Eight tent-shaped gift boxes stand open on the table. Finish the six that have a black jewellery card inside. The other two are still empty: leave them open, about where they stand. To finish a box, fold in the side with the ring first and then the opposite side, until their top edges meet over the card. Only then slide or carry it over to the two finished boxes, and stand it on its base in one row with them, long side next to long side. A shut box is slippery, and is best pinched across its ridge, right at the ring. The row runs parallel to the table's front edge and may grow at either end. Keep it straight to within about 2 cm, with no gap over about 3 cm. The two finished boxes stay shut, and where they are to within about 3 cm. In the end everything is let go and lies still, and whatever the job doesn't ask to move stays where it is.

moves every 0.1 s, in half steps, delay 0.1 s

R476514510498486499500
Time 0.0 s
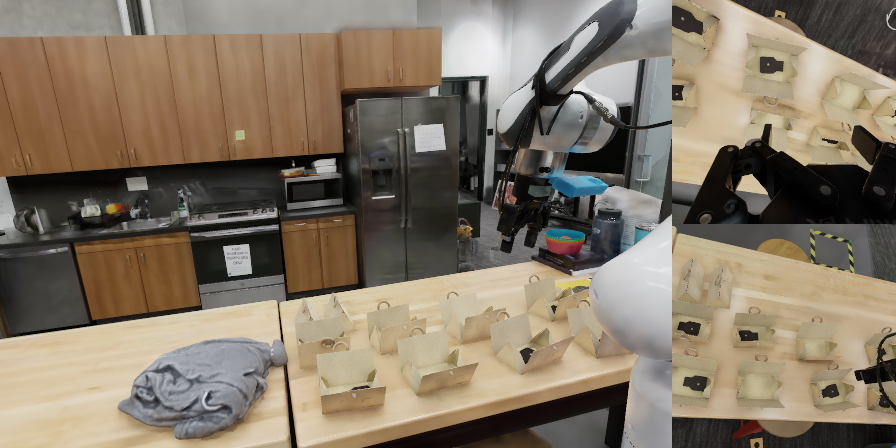C514 R593571428484599505417489445089e605466313

R451528522499472498500
R410550542497450495500
R378568560497434495500
R360580574496422493500
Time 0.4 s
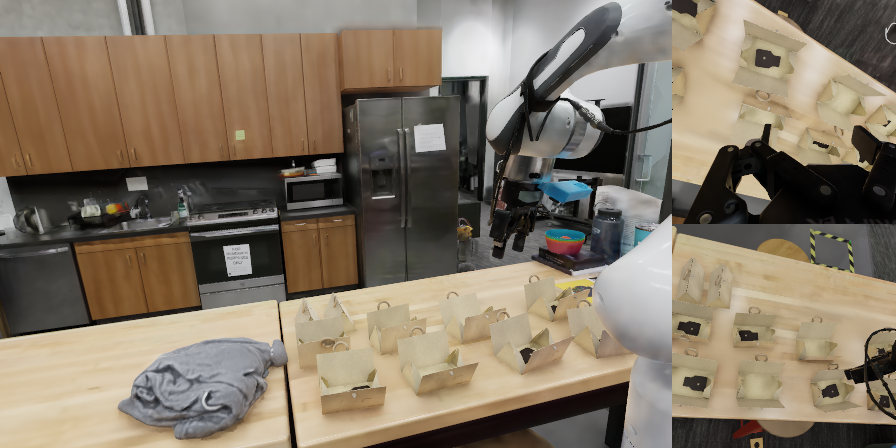C514 R586575429485599502426490433089e603466318

R355588583496418491500
R356590587496416491500
R355592589496414491500
R357592591499414489500
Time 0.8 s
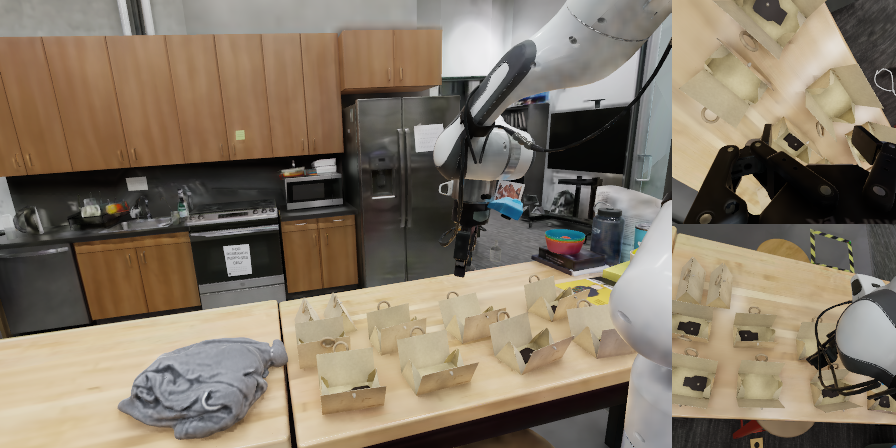C514 R564587437489599495458491410089e594465338

R354592593501414490500
R352590592500414492500
R353590590500416492500
R372580583502426494500
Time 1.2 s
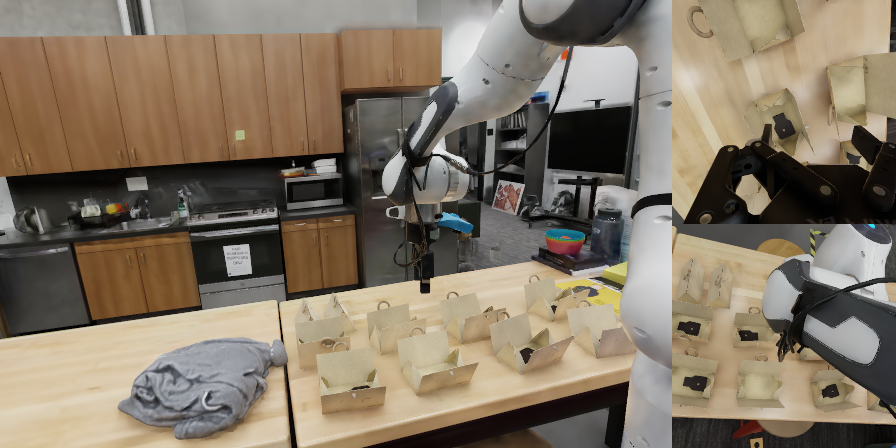C514 R543599447497600492500492400089e578470357

R389570573501438496500
R429544555501458496500
R462522539502476499500
R487506525502488499500
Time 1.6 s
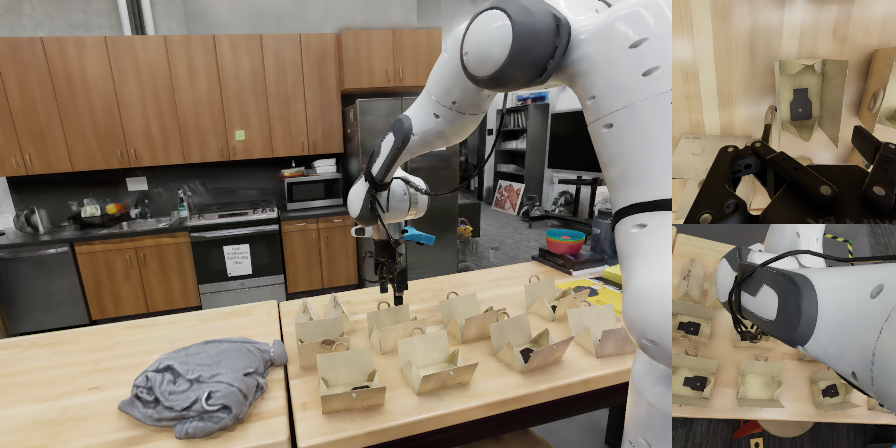C514 R527609455501600492528492404089e566479368

R498496516500492500500
R501494513
R501494511
R502498507
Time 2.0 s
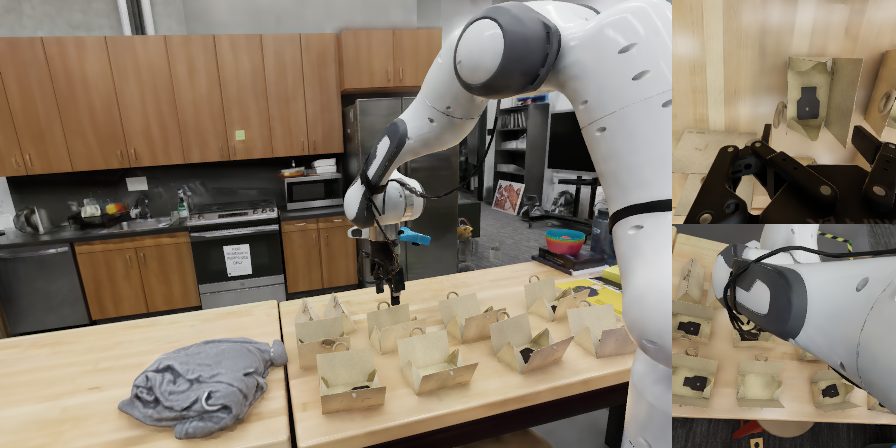C514 R526609457501600493532493405089e565480370

R503500503
R504502501
hold
hold
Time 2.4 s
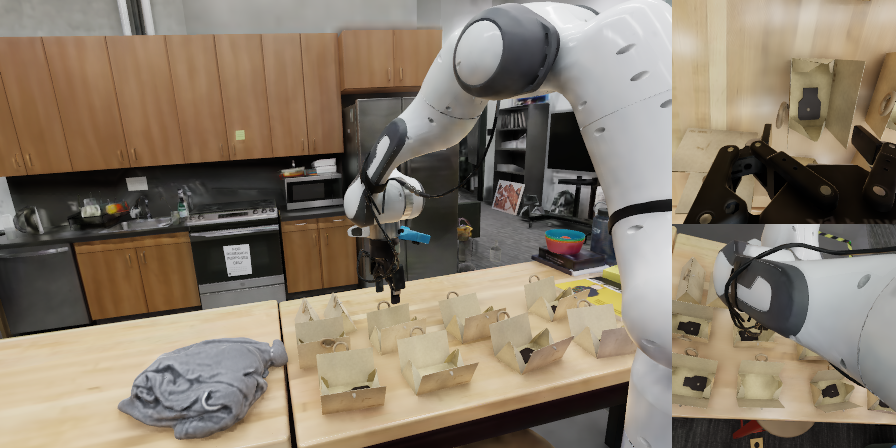C514 R526609458502600493533493406089e565481370

hold
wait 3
R501530502502502499500
R505560505502504499500
R505574505
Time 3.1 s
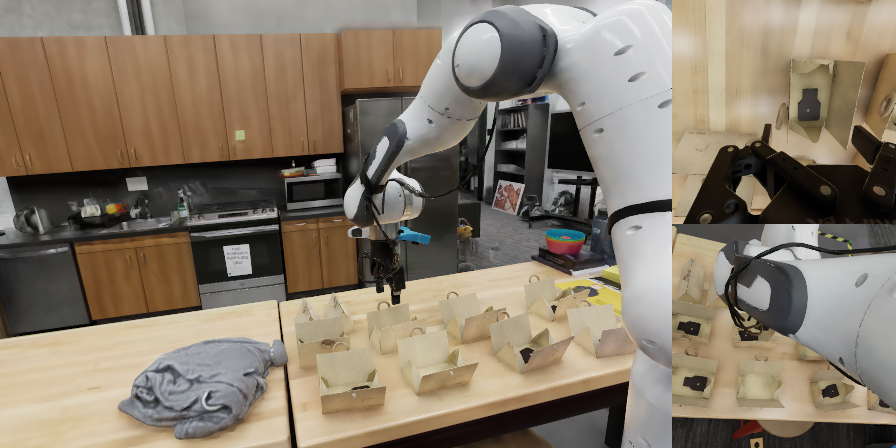C514 R527610457502600492533492406089e564481371

R502580507
R502552492498504501500
R500522477494504500500
R502494461489504501500
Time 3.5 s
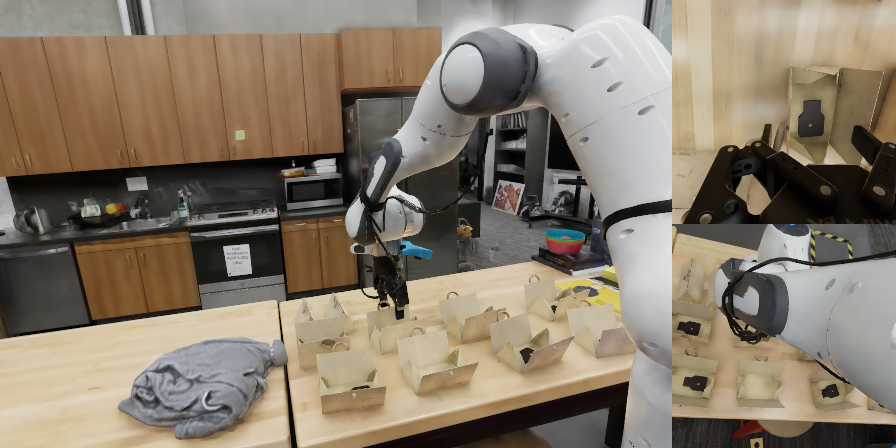C514 R529621457505599491532490406089e562485375

R504478447485504500500
R507476436485504500500
R509476430487504501500
R512480427493504502500
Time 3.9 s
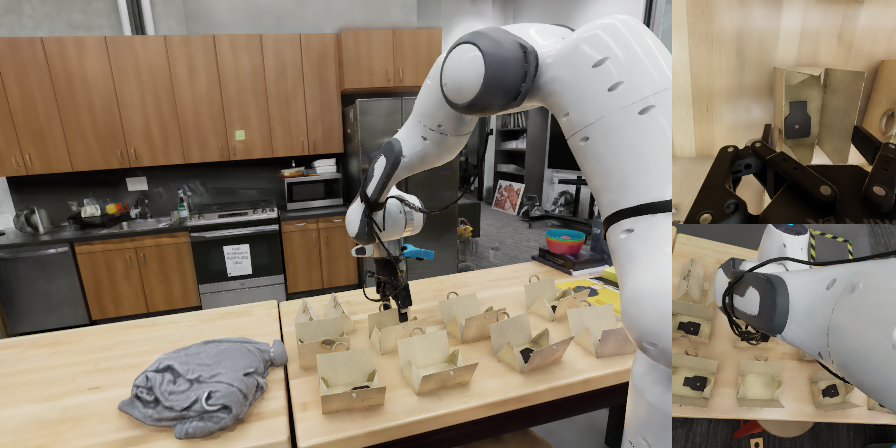C514 R531620452507598484532483407089e562484374

R512484425495504503500
R508486440
R503486457
R494486484
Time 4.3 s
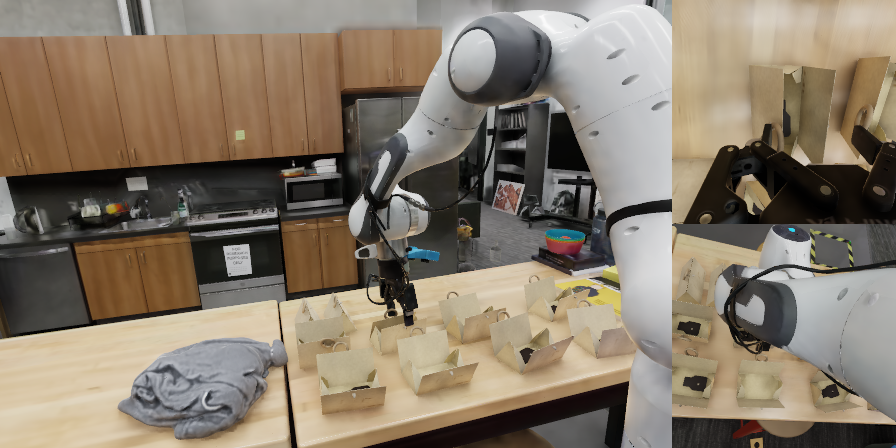C514 R533619445508598481532479407089e564482372

R488488505
R486494515505504504500
R481500524507504504500
R484516521515504506500
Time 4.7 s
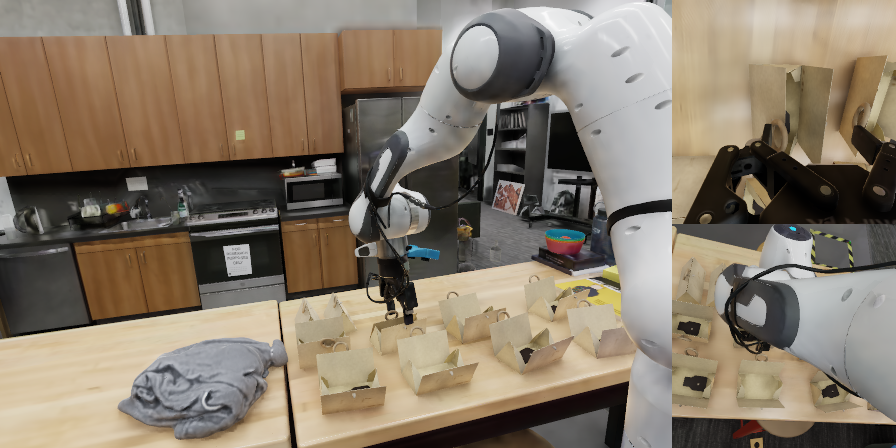C514 R532618446507598481532480407089e564482371

R487532517520504510500
R489546509524504511500
R492552498524504511500
R490536497518504509500
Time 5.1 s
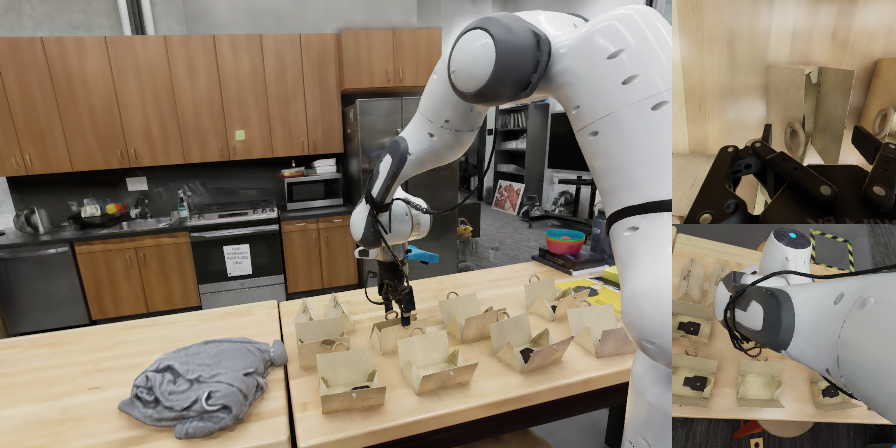C514 R531622450504599490532489406089e564482372

R489518501514504508500
R485494508512504508500
R484482512512504508500
R486482506509504506500
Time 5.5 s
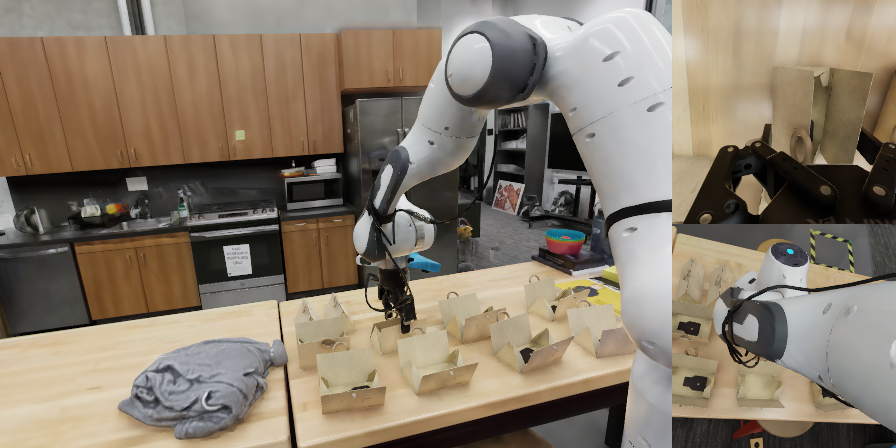C514 R531625451503600496533495406089e563483373

R488484499507504506500
R489486495505504505500
R491488495505504505500
R491488494505504505500
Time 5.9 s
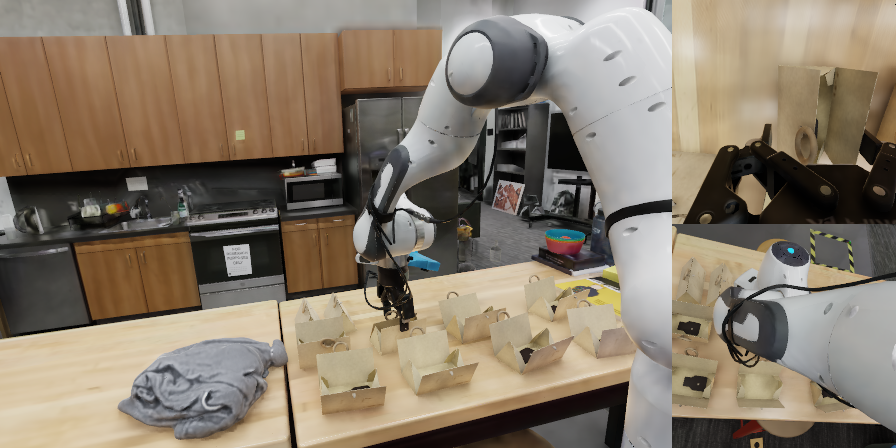C514 R530624452502600497533497406089e563483373

R491490494505504505500
R492490492503504505500
R495494488
R498496491
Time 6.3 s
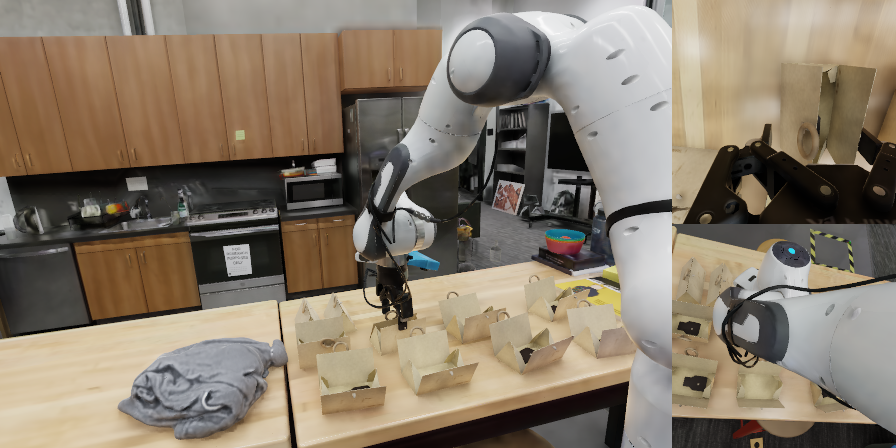C514 R529623452500600499532499405089e564482372

R500498494
hold
hold
hold
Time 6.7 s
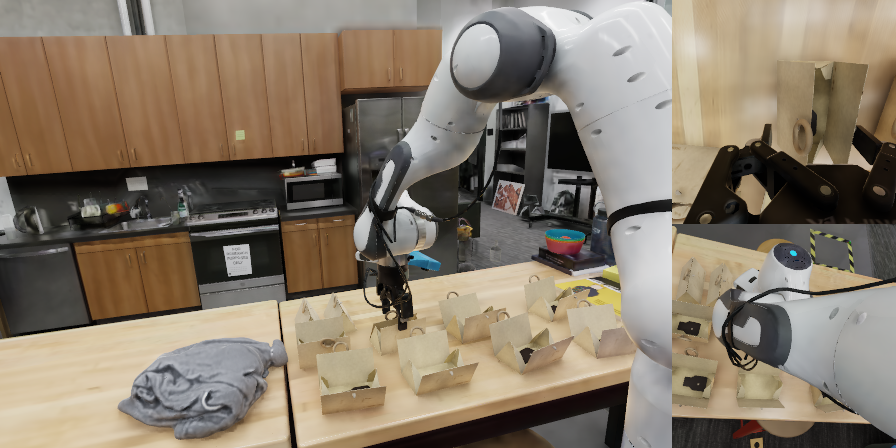C514 R529623451499600499531499405089e564481371

hold
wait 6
R498494506500498500460
R496486507500498500460
R496486507501498498460
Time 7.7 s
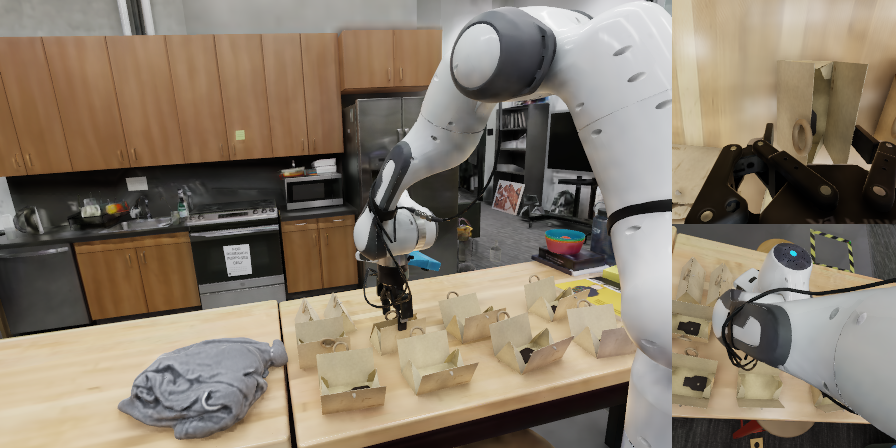C514 R529623451499600499531500405080e564481371

R498488506501498498460
R499492502499498498460
R502494501499498498460
R502494501499498498460
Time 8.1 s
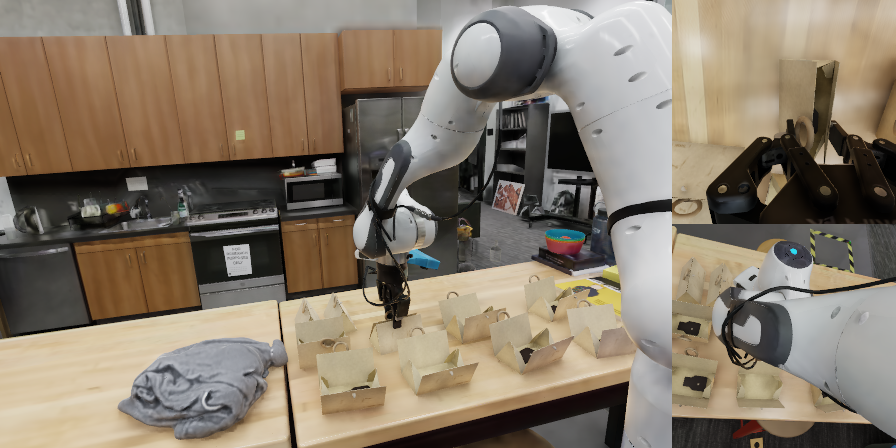C514 R528622452499600500531500405039e564481371

R502494501499498498467
R501474502499500498474
R503454503499502498475
R510446525499530498475
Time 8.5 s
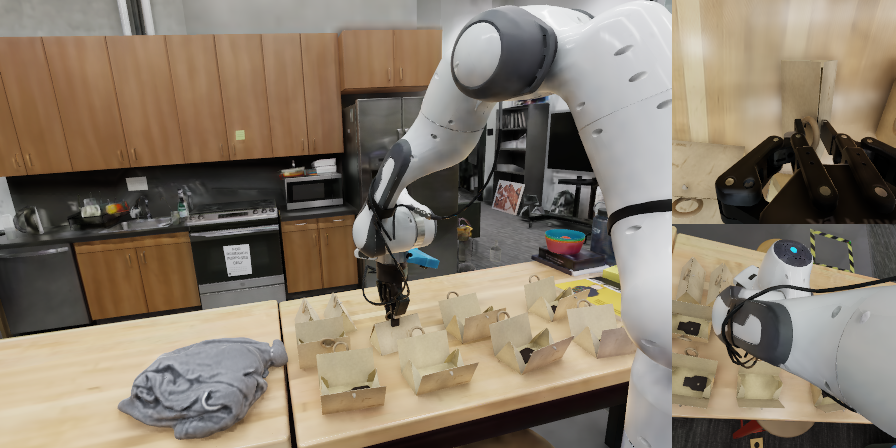C514 R528621452499600500531500405026e565481371

R518448547499558498490
R522464570499586498490
R520484586499602498490
R503500596498612499490
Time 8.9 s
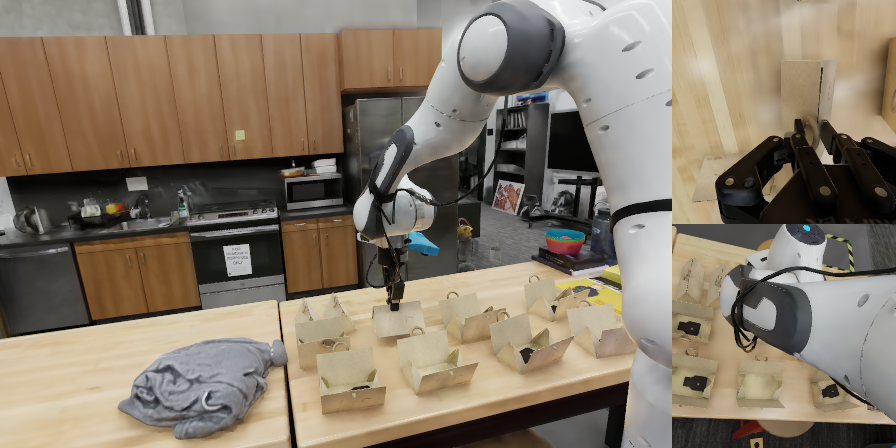C514 R530613459499600500502500400026e566480370

R488514603498616499490
R470522604499618498490
R455524604499618498490
R440524598499618498490
